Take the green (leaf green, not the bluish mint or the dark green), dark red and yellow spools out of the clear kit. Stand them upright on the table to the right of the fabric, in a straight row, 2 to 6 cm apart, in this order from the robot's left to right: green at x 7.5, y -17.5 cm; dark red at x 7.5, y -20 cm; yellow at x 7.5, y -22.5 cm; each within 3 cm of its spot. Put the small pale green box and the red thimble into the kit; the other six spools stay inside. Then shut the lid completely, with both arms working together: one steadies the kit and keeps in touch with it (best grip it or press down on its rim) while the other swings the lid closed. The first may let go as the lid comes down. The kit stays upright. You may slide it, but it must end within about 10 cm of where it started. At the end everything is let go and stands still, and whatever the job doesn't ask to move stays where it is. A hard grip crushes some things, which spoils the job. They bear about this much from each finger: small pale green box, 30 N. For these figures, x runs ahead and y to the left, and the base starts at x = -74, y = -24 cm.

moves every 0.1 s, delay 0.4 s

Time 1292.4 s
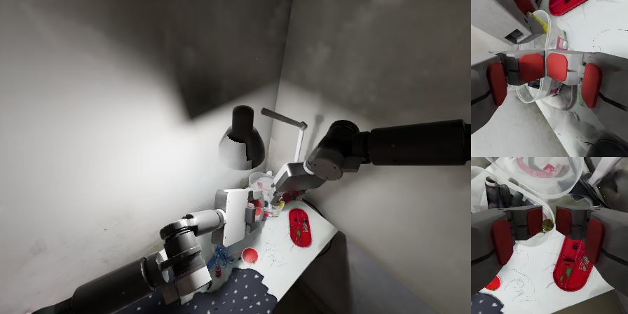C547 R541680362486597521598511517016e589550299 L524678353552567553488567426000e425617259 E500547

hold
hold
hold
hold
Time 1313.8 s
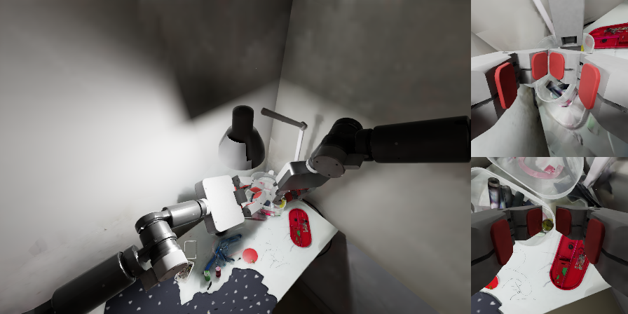C547 R543678362486597521598510517016e590549298 L523665362566550556530551419007e417620258 E500547

L499501501498498497500
L500500502498499497500e493500504
Le493500505
hold
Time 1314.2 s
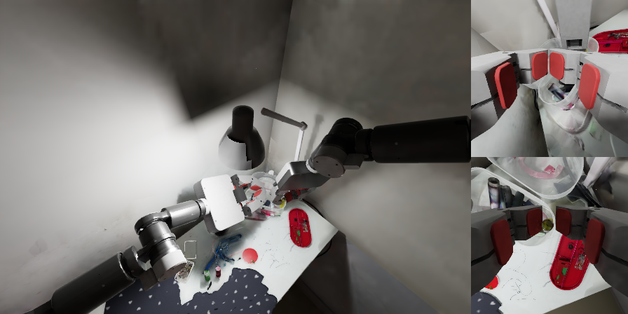C547 R543678362486597521598510517016e590549298 L524664364567547557534549420007e416621258 E500547

hold
hold
hold
L502502501
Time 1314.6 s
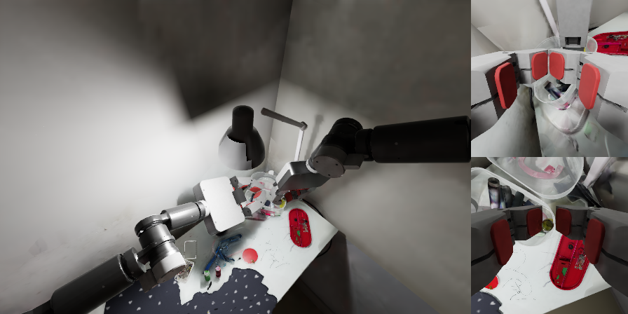C547 R543678362486597521598510517016e590549298 L524666363568547557536546419007e416621258 E500547

L503503502
L504503501
L503502501
L503501501
L502502501
L502502501
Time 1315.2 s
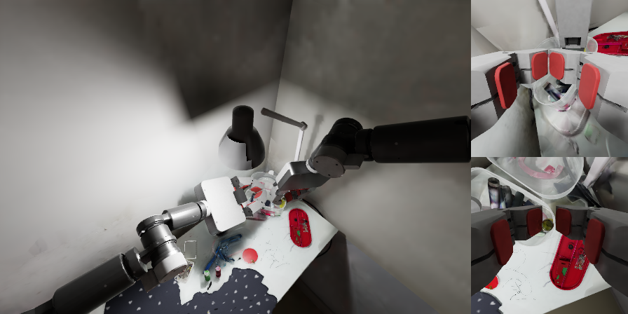C547 R543678362486597521598510517016e590549298 L525666364568546557536546419007e416620258 E500547

L502502501
L502501501e496499504
L502502500e495499504
L501502500
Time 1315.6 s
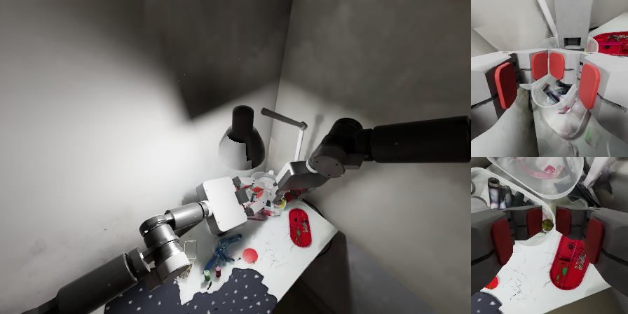C547 R543678362486597521598510517016e590549298 L526667364568546557536546419007e417620259 E500547

L500502501
L501502501
L501502500
L501502500
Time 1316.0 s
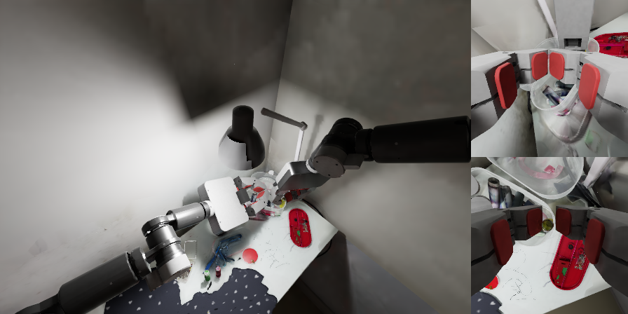C547 R543678362486597521598510517016e590549298 L527668365568546557537546419007e417619260 E500547

L501502500
L500502500
L500502500
L500502500
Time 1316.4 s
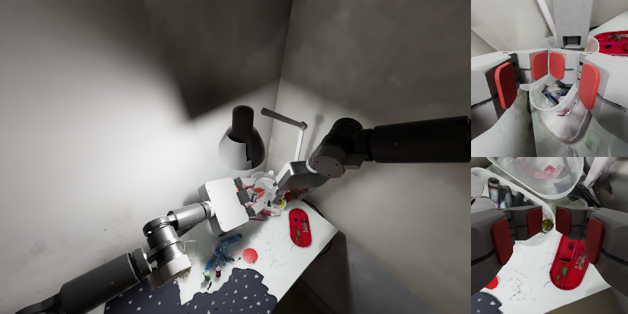C547 R543678362486597521598510517016e590549298 L527669365568546557536546419007e417619260 E500547

L500502500
hold
Le496500502
Le496500502
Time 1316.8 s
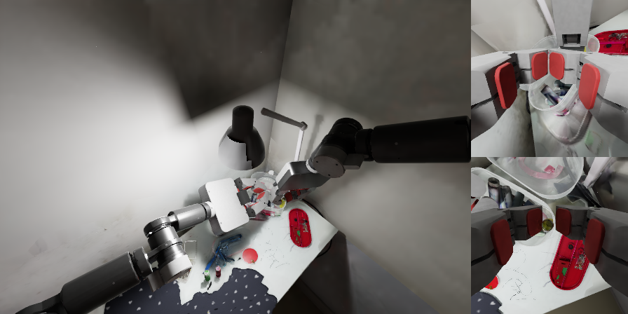C547 R543678362486597521598510517016e590549298 L527669365568546557536546419007e418619260 E500547

hold
hold
hold
L500501500
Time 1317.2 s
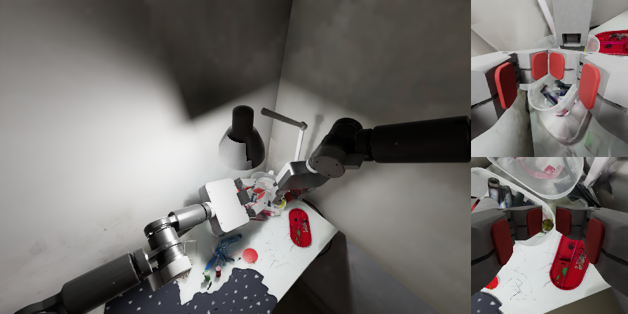C547 R543678362486597521598510517016e590549298 L527669365568546557537546419007e417619260 E500547

L500502500
L500502500
L500502500
L500502500
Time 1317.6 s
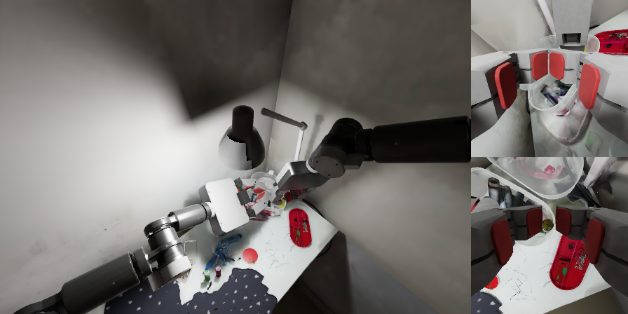C547 R543678362486597521598510517016e590549298 L527670365568546557536546419007e417619260 E500547

L500503500
L500503500
hold
hold
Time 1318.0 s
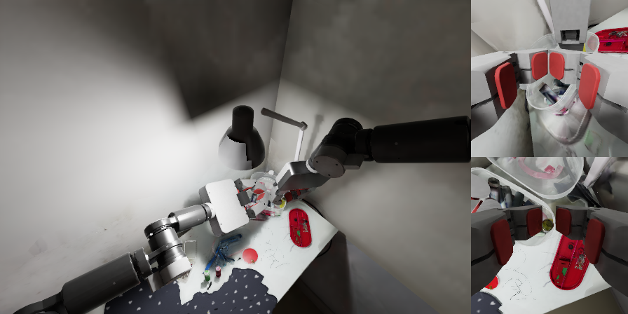C547 R543678362486597521598510517016e590549298 L527671365568546557536546419007e417619260 E500547

hold
hold
hold
L500501500
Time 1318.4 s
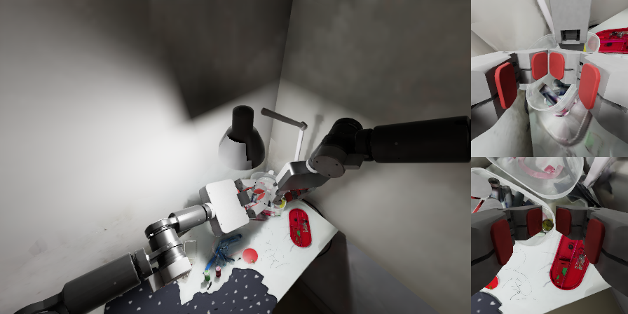C547 R543678362486597521598510517016e590549298 L527671365568546557536546419007e418619260 E500547

L500502501
L500502501
L500502500
L500503500
L500502500
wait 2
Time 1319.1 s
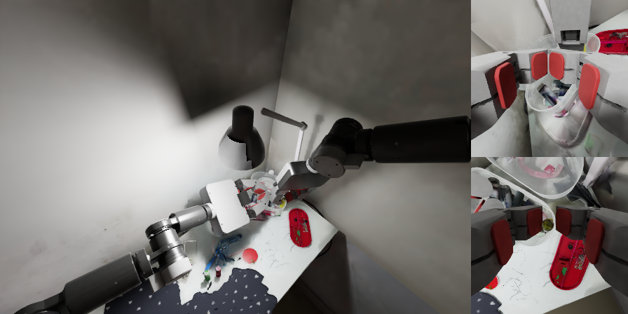C547 R543678362486597521598510517016e590549298 L528671365569545557537546419007e418619260 E500547

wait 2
L500501501
L500503500
L500503500
L499503500
hold
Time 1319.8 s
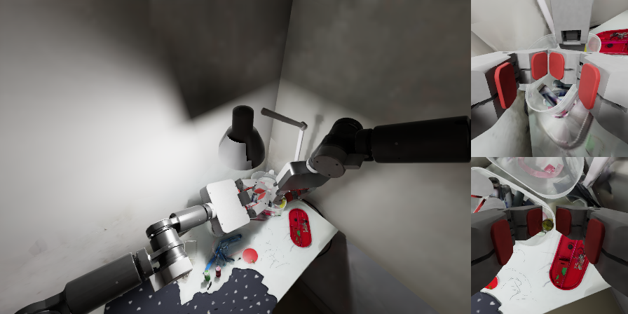C547 R543678362486597521598510517016e590549298 L528671365569545557537546419007e418619261 E500547

hold
hold
hold
hold
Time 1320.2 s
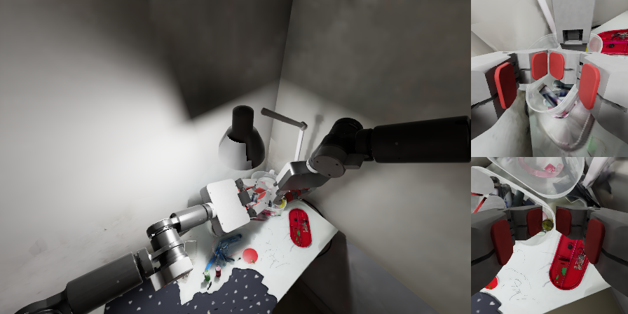C547 R543678362486597521598510517016e590549298 L528671366569545557537546419007e419618261 E500547

L500502500
L500503500
L499503500
hold
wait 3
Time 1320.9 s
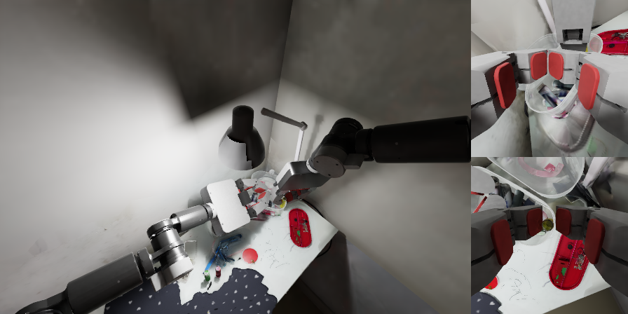C547 R543678362486597521598510517016e590549298 L529671366569544557537546419007e419618261 E500547

L500502500
L500503500
L499503500
L499502501
L499503501
L499503500
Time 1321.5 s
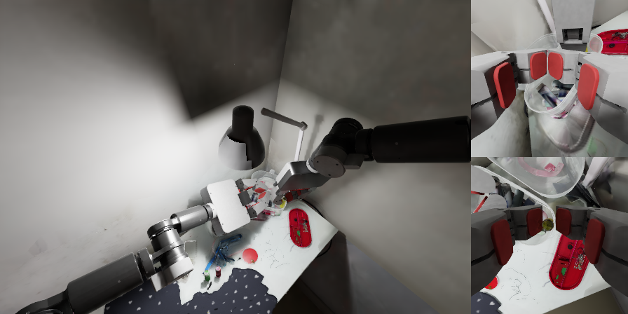C547 R543678362486597521598510517016e590549298 L529671366569544557537546420007e419618261 E500547

L500502500
hold
L499502500
L499502500
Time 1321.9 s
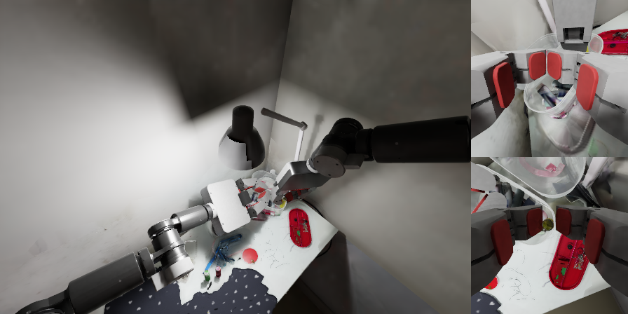C547 R543678362486597521598510517016e590549298 L529672367569544557537546420007e419618261 E500547

L499502499
L499502499
L499502500
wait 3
L499502499
L499501499
hold
L499502500
L499502500
R501499500 L499502500
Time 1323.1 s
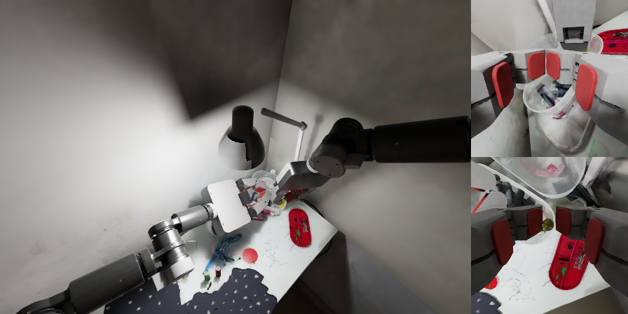C547 R543678362486597521598510517016e590549298 L529672367569544557537547420007e420618261 E500547

R500498500 L499502500
R500498500
R500498500
hold
hold
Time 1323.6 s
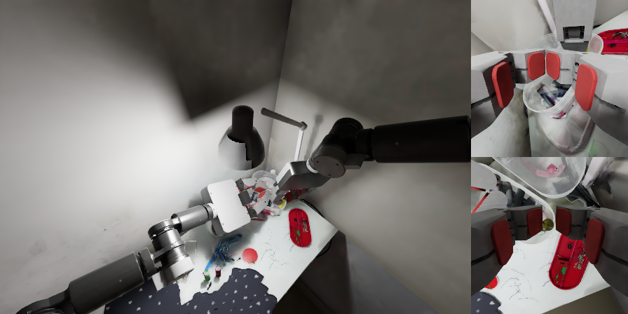C547 R543678362486597521598510517016e590549298 L529672367569544557537547420007e420618261 E500547

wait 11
R500499500
R500498500
R500498500
R500498500
hold
hold
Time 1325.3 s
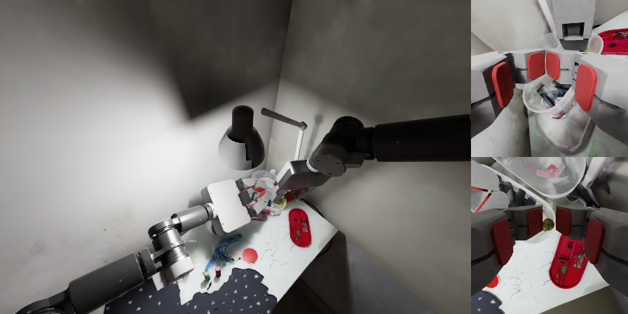C547 R543677362486597521598510517016e590548298 L529672367569544557537546420007e420618261 E500547

hold
hold
hold
hold
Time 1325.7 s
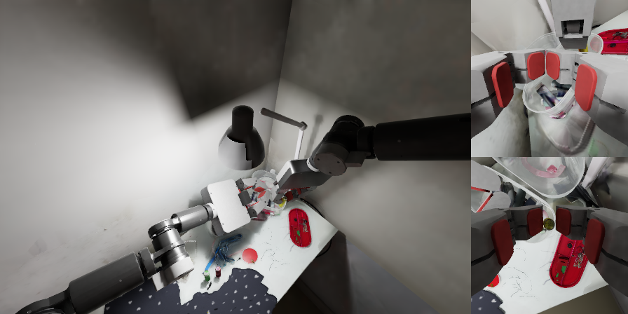C547 R543677362486597521598510517016e590548298 L529672367569544557537546420007e420618261 E500547

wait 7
R500499500
R500498500
R500498500
R500498500
hold
hold
hold
hold
hold
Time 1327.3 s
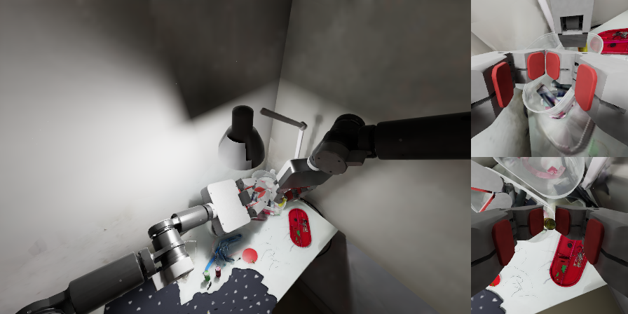C547 R543676362486597521598510517016e590547298 L529672367569544557537546420007e420618261 E500547

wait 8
R500499500
R500498500
R500498500
R500497500
hold
hold
hold
hold
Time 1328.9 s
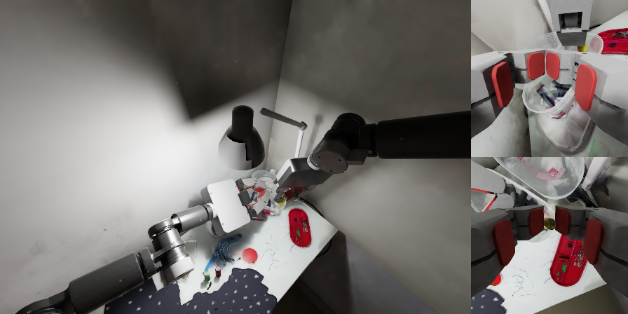C547 R543675362486597521598510517016e590547298 L529672367569544557537547420007e420618261 E500547

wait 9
R499498500
R498495499
R498493499
R499492500
R499490500
R499489500
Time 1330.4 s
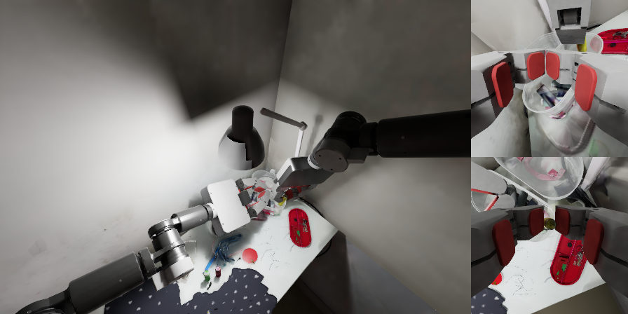C547 R543674362486597521598510517016e590546298 L529672367569544557537547420007e420618261 E500547

R499489500
R500490500
R500489500
R500489501
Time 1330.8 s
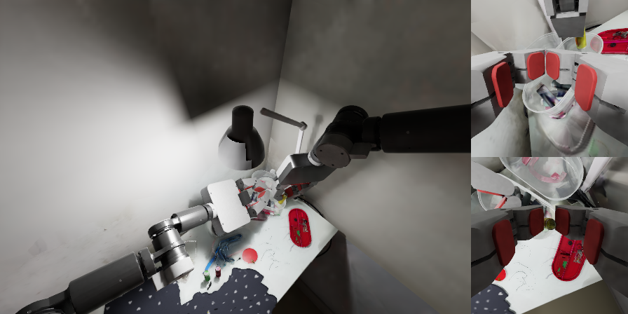C547 R542670362486597521598510517016e591543297 L529672367569544557537547420007e420618261 E500547

R499490501
R499491500
R500495500e496494498
Re495496498
